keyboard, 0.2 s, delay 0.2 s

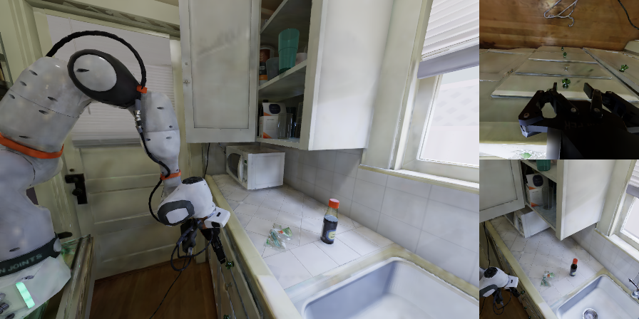R -74 498 530, 25 96 11, -40 0 92, 70. Camera 415, 0 19 98, 100 -1 0

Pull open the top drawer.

> d3 f11 w1 x6
